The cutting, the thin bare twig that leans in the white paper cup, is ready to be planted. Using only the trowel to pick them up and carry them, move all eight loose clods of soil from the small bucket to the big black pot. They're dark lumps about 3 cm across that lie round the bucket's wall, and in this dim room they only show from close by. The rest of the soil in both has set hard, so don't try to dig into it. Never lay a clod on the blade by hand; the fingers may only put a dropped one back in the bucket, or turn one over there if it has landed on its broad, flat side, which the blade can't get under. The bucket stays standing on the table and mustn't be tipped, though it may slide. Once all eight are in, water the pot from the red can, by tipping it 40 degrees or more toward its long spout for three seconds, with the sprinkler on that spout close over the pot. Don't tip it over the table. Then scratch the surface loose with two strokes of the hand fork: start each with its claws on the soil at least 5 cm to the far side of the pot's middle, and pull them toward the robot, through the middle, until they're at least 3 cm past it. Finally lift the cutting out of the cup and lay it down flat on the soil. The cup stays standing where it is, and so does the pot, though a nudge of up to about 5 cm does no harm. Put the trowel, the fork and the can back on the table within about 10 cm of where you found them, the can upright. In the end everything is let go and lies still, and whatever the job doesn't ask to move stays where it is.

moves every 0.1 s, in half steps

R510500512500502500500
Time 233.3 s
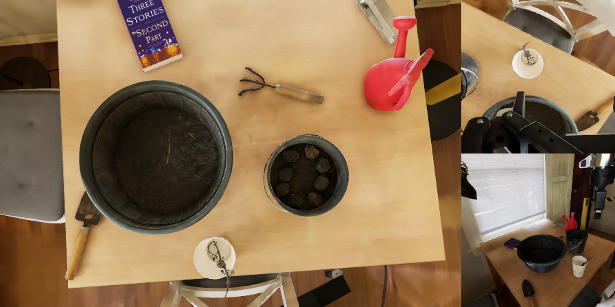C584 R472634197506600497414504449088e533563098

R518500525500506500500
R547498562502514502500
R572496596502522502500
R595494632504528503500
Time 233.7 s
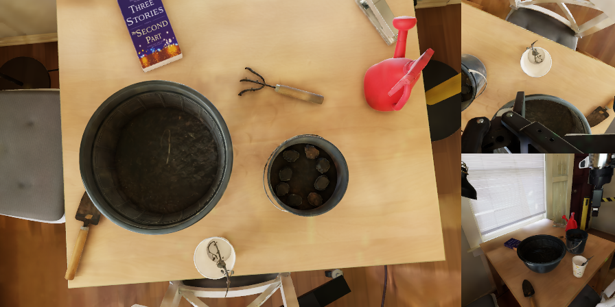C584 R479634204505600496411503455088e532563100

R608492652504532503500
R613494663504532501500
R612494665504532501500
R610494667504532501500
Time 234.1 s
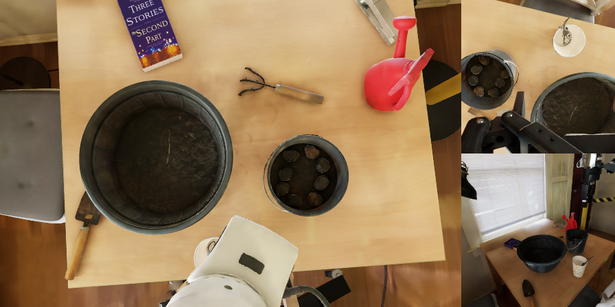C584 R496634225502600497404501472088e529562111

R610492668504532501500
R610492668504532501500
R608492668504532501500
R594492652502528502500
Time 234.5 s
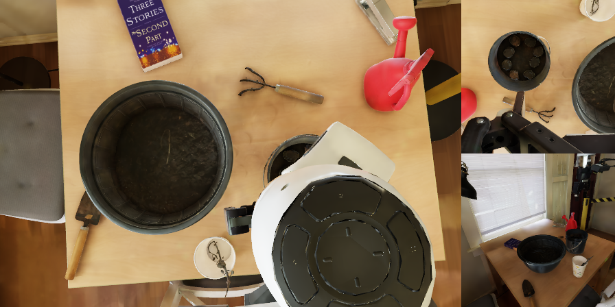C584 R514633246502600499401502489088e526564126

R578494635502526502500
R555494603500518502500
R535492574498512502500
R516492543497506504500
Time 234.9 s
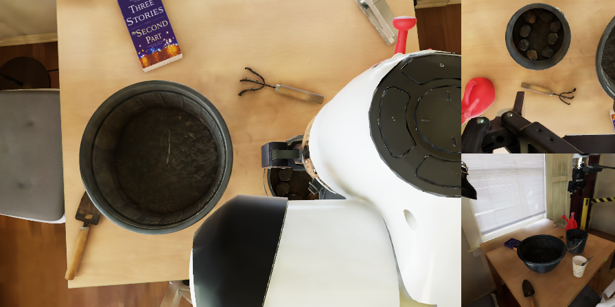C584 R523634261501600501400501499088e524567139

R505490521
R501490508
R500490500
R500492498
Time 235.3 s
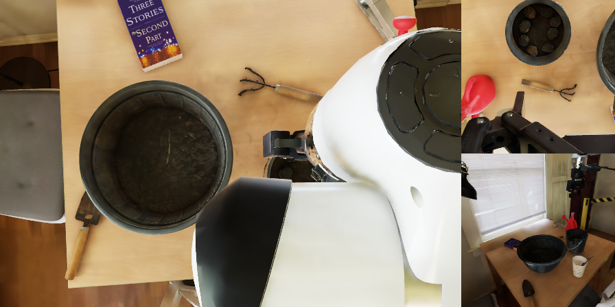C584 R523633263501600501400501500088e524568142

R502494498
R502496500
hold
hold
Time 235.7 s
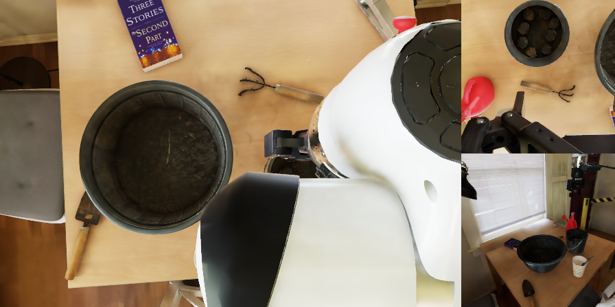C584 R523632263500600500400500500088e524568142

hold
hold
hold
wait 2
R489506494502492498500
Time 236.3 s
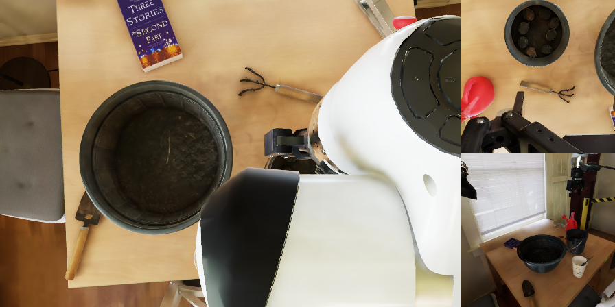C584 R523632263500600500400500500088e524568143

R475512490503484494500
R440532481510462489484
R408550470517444484484
R377568457523424479471
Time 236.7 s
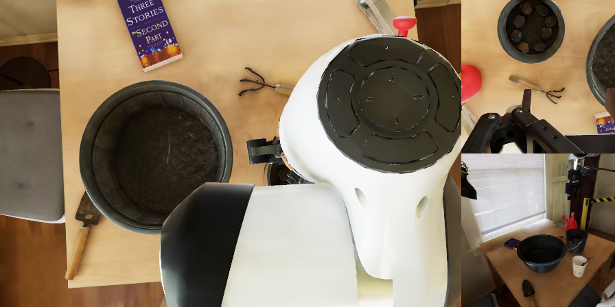C584 R515636263503600503402503481074e522568141

R359576442526410476482
R353580431527402472477
R354580425527398468484
R356580425525398465494
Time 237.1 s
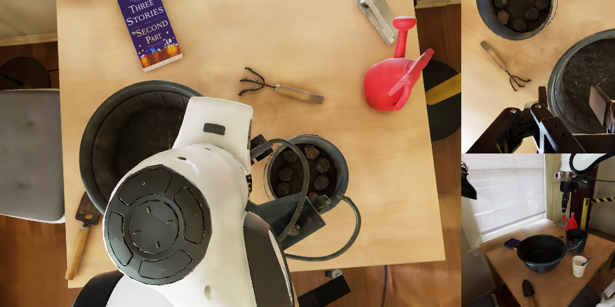C584 R491648258512598516423519439049e519565134

R357578428526398463500
R359578432522398459500
R356576434521398457500
R354576437517400454500
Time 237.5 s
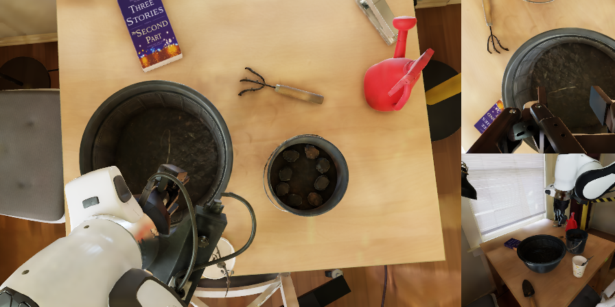C584 R469660249520593532467537413049e516565130

R351576443515402452500
R346578448512404447500
R343582452510406445500
R339584453509408441500
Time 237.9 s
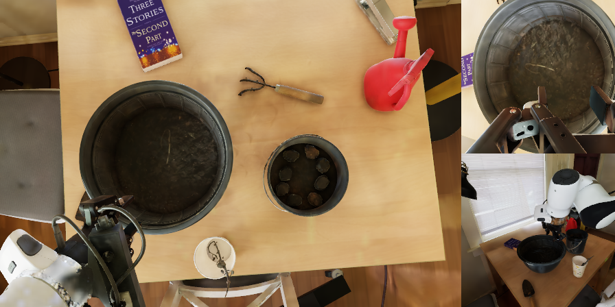C584 R447671240526584548521543412049e508567134

R336580459508412436500
R334576461504416432500
R329574464503420428500
R337580467503426430500
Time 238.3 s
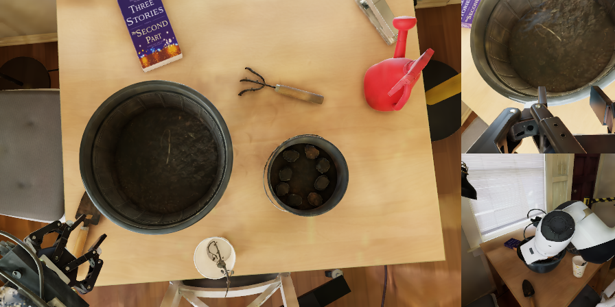C584 R425683232531573561568528432049e494575140

R342588472502432434500
R368604480503444444500
R389618485503454454500
R422618494503468470500
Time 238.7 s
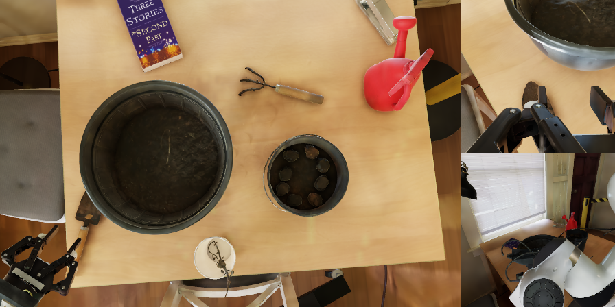C584 R408699228534564569588505453049e478588146

R443614499503478482500
R463584504501486492500
R473556506503490496500
R475524504504492501500
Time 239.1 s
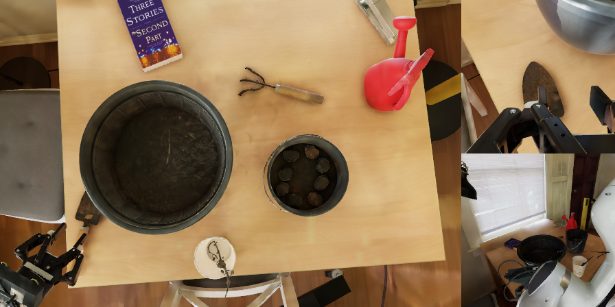C584 R405713228535563570590498457049e471597150

R476506498504492503500
R477496494504492503500
R479494493504492503500
R479496493504492503500
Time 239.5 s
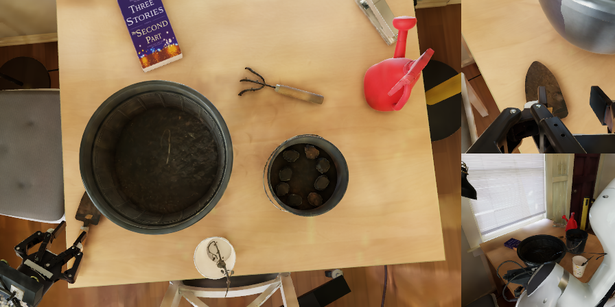C584 R405713229534562570590498457049e471599150

R481496491504492503500
R485498492504494503500
R489500494
R496502497
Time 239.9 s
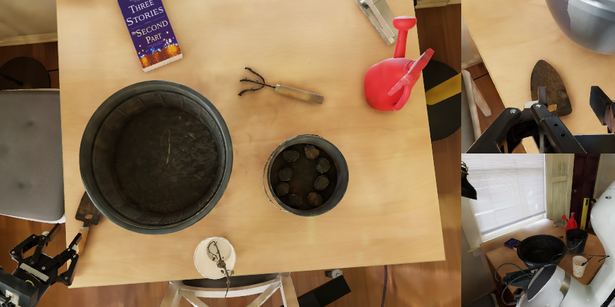C584 R402713228533561572592499460049e470599149

hold
hold
R502504498
R503502496
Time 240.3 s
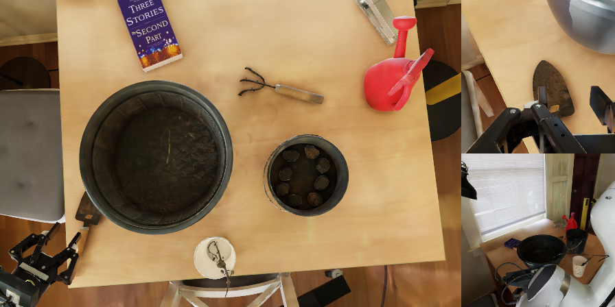C584 R402713228532561573592500460049e470599149

R503502496
R503500496
R502500498
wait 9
R500512498
R498526498
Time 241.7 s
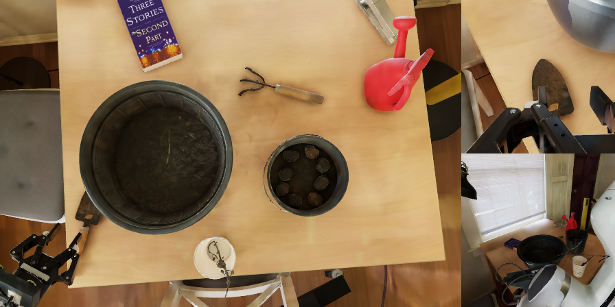C584 R402714228532561572592500460049e470599150

R497558495500502500500
R492588497
R490604498
R486608502500504498500
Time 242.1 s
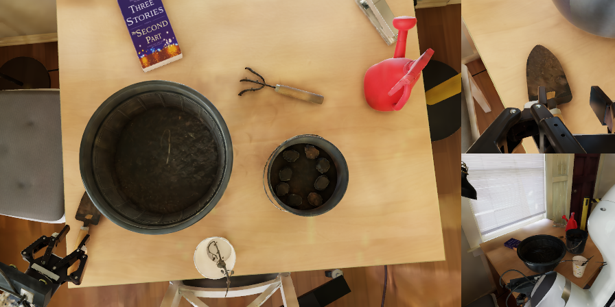C584 R404723226532562572591500460049e468603151

R482590509
R478570513
R478550515
R478538513
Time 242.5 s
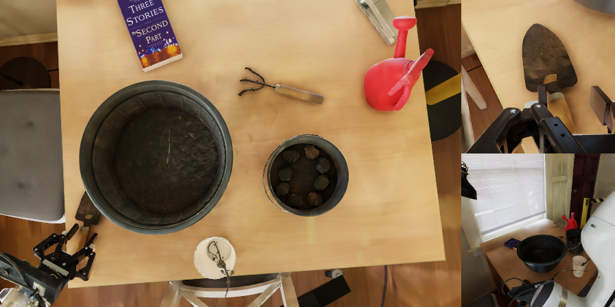C584 R404733226533563571591499458049e465609153

R480526513
R482520511
R482514509
R484512510
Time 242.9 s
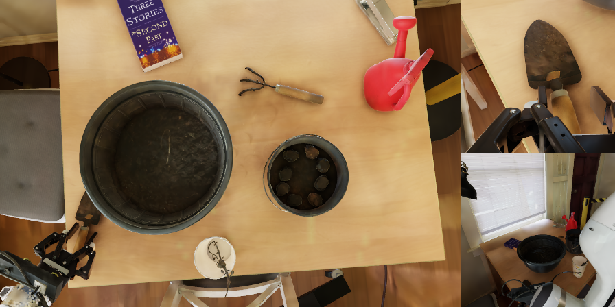C584 R403734226533563571591499458049e464611153

R484512510
R486512510
R489512506502500500460
R491510505502500500460
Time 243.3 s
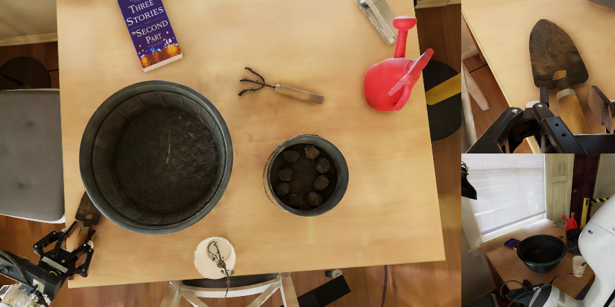C584 R402735227533562572591500459041e463613153

R496504501500500500460
R500500502500500500464
R504502499500502500474
R507502497498502500479
